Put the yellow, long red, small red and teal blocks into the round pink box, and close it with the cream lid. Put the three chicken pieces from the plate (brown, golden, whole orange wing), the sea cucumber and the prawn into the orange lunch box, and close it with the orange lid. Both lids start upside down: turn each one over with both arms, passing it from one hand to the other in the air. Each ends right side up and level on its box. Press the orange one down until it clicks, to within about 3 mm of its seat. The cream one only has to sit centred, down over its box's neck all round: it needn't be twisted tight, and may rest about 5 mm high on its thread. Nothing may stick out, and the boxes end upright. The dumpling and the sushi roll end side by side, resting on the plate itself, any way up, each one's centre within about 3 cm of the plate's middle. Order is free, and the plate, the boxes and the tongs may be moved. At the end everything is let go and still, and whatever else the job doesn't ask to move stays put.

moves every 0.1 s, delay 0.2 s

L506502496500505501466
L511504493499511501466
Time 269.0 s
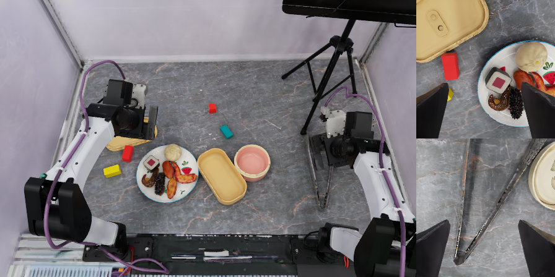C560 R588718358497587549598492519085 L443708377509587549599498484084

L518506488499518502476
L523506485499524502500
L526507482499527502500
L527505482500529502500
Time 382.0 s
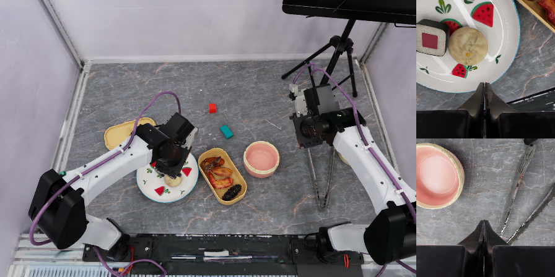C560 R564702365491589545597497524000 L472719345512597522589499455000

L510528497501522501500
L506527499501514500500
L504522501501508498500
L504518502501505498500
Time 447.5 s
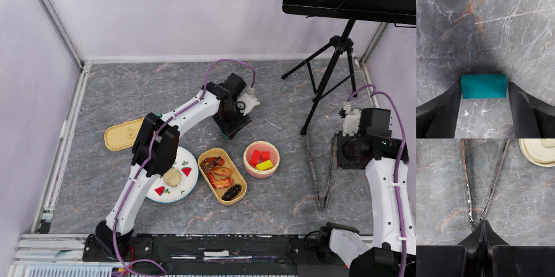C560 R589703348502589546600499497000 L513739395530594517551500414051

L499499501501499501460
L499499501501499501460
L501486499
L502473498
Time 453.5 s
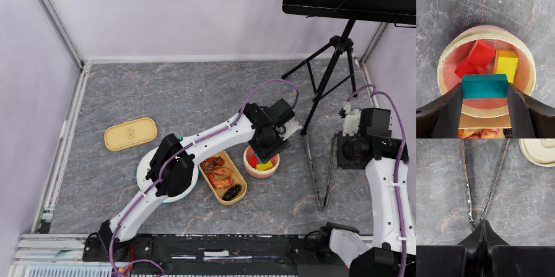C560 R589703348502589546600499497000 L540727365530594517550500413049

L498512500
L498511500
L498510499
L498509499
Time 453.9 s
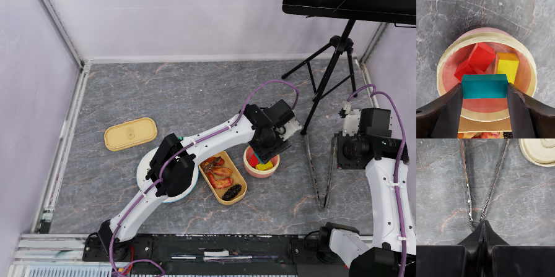C560 R589703348502589546600499497000 L540728365531594517550500413049

L498508500
L499505500
L500504500
L500503500
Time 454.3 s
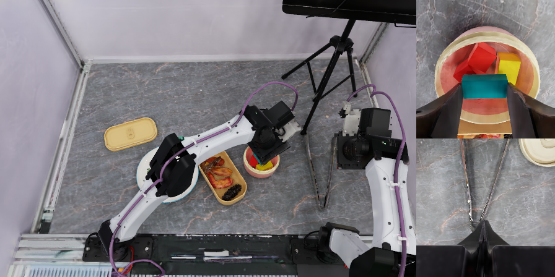C560 R589703348502589546600499497000 L539730365530594517550500413049

L500503499
hold
hold
hold
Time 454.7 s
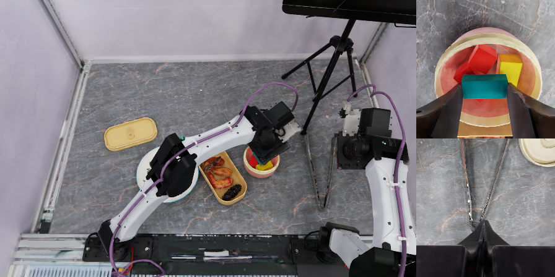C560 R589703348502589546600499497000 L539731365530594517549500413049

hold
L500499500500500500514
L500499500500500500508
L499499500500500500507
hold
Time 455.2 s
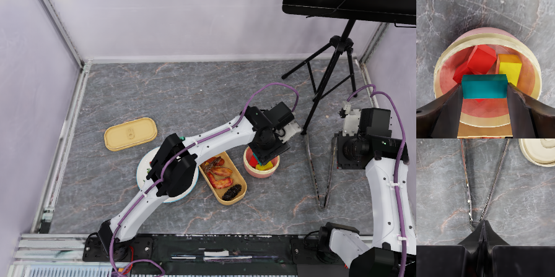C560 R589703348502589546600499497000 L539731365530594517549500413058

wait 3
L500484500
L499469500
L487453503
L476442506499500500500
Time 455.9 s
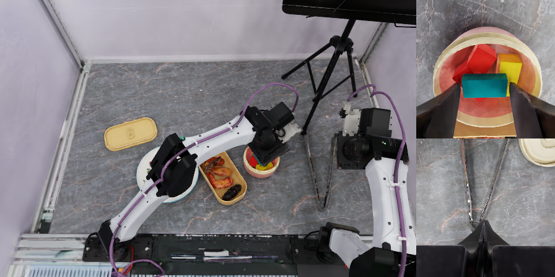C560 R589703348502589546600499497000 L539730365529594517549500413056

L458458506498501502500
L448465507498502502500
L446470508
L451473509500503497468
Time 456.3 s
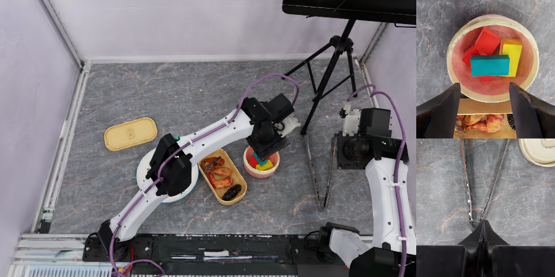C560 R589703348502589546600499497000 L534723366526595516548501412056

L458478509501504495468
L463484509501505494477
L462487509501505494500
L462486511501505493500
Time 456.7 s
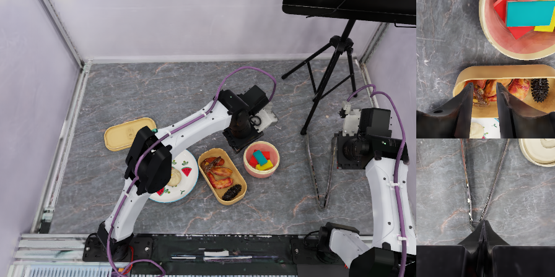C560 R589703348502589546600499497000 L515720368522597513547501412024

L463485511502505493500
L463484511502505492500
L463485511503506492500
L463486510502506493500
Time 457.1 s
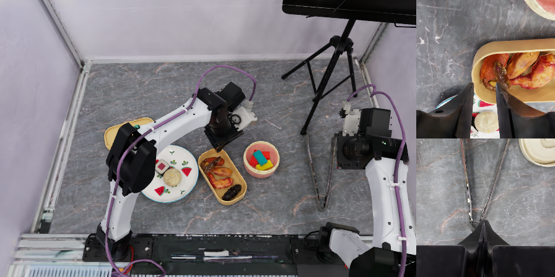C560 R589703348502589546600499497000 L502722371522597511545500411024

L462487510502506493500
L462488509502506493500
L462489507502505493500
L462489507503505492500
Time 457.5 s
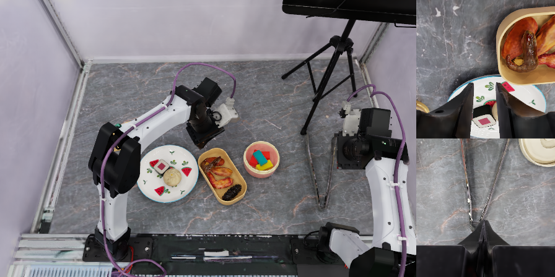C560 R589703348502589546600499497000 L488722374524597510542499409024

L462489508503506492500
L463490508503506492500
L462490509503506492500
L462491508504506492500
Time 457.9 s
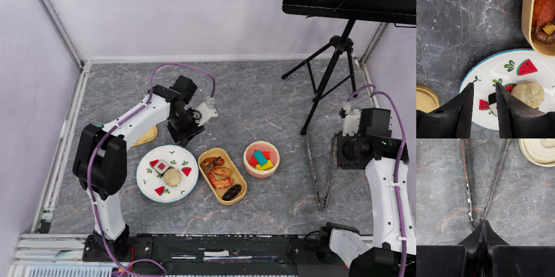C560 R589703348502589546600499497000 L474723376526596510541498409024

L463491507504506492500
L463491506504506492500
L463491507504506492500
L463492506504505492500
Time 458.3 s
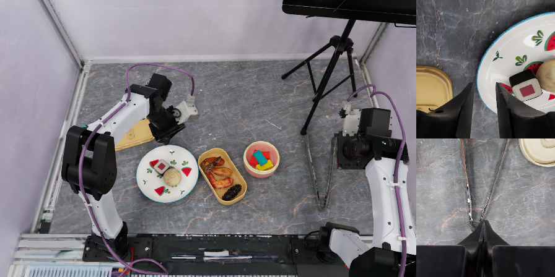C560 R589703348502589546600499497000 L460724379528595510539498408024

L462492505504505493500
L464492504504505493500
L468491503504506493500
L478491500503505493500
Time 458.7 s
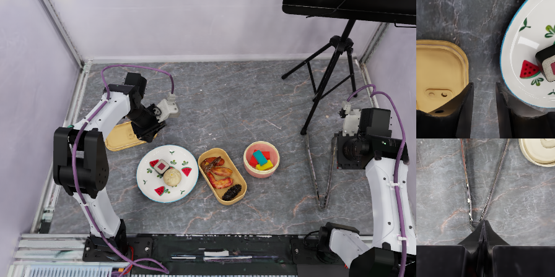C560 R589703348502589546600499497000 L446725383531594512538499407024

L484495498502505493500
L490498497501505493500
L492500496500504493500
L494502495499503493500
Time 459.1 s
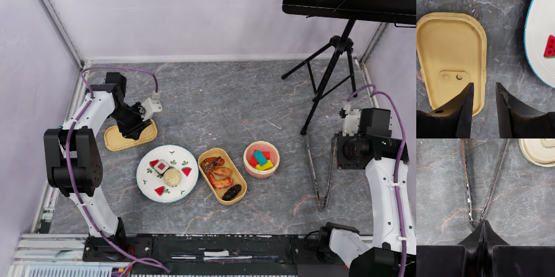C560 R589703348502589546600499497000 L436725385533593515535503406024

L494503495499502494500
L496504495498502494500
L498505496498502494500
L498505497498501494500
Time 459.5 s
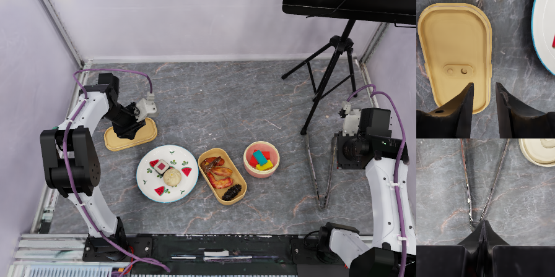C560 R589703348502589546600499497000 L432726385534593516533504406024

L497505497498501494500
L499504497498501494500
L502502497499501494500
L505501497498500494500
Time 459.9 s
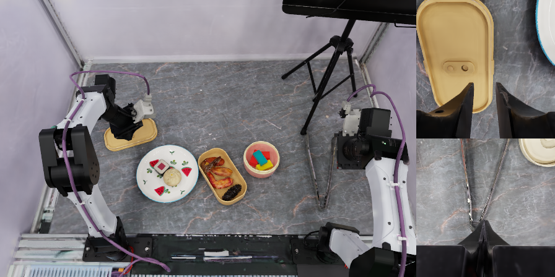C560 R589703348502589546600499497000 L429727386535592515531504405024

L506500496498500494500
L505500496498500494500
L505500496498500494500
L505500496498499495500
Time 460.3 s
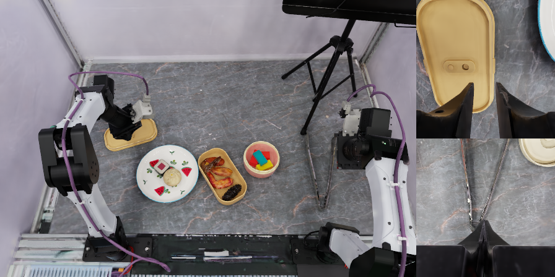C560 R589703348502589546600499497000 L429727386535592515531504405024

L503500496498499496500
L503500496
L501500496
L500500497
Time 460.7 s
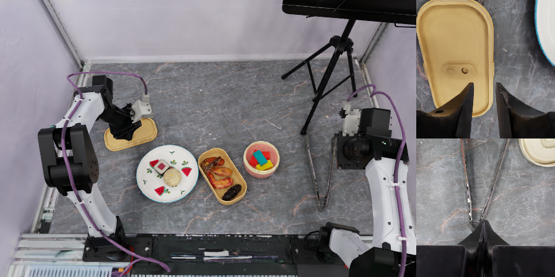C560 R589703348502589546600499497000 L430727386539591515531503405024

L500501498
hold
hold
hold
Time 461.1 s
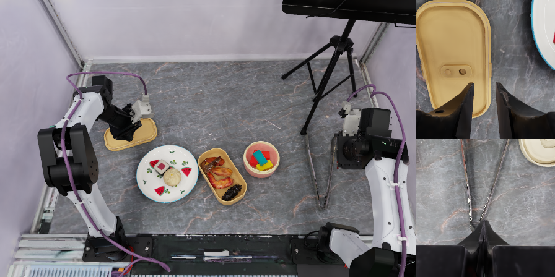C560 R589703348502589546600499497000 L431727385540590514531501405024

L499508499
L499515498
L499516497
L498515502
L498512507503500501500
L498510509503500501500
L498510509503500501500
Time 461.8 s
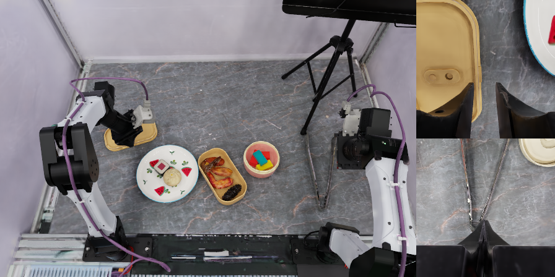C560 R589703348502589546600499497000 L431732382541591511531497405024

L498508508503500501500
L498508507503500501500
L498508507504500501500
L498509507503500501500
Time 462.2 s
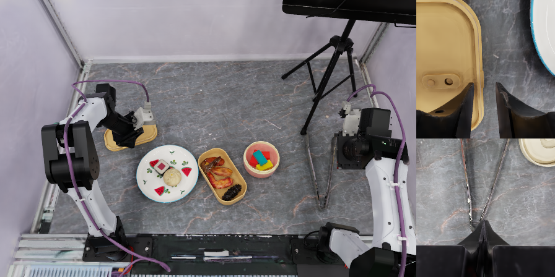C560 R589703348502589546600499497000 L431735382541591511531497405024

L498507506503500501500
L498503507503500501500
L498503507503500501500
L498503507503500501500
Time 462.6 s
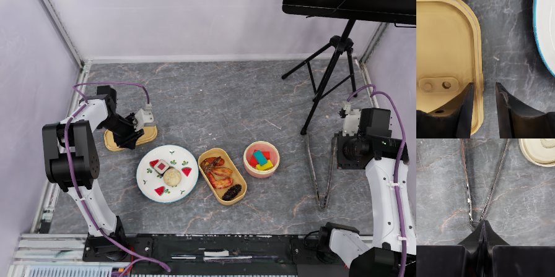C560 R589703348502589546600499497000 L431737382541591511531497405024

L498503507503500501500
L498503507503500501500
L498503507503500501500
L498503506503500501500
L498502503
L498502501
L498502499
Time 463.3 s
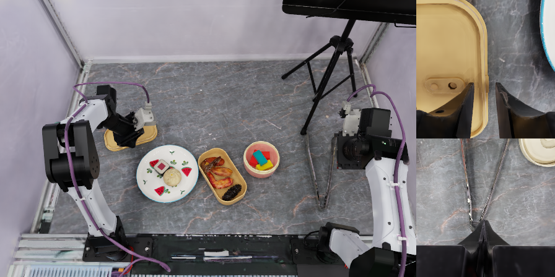C560 R589703348502589546600499497000 L431737384541590514531500405024

L498502499
L499502499
L499502499
L498502499
L498502499
L498502499
L499502499
L499502499
L498502499499500501476
L498502499499500501476
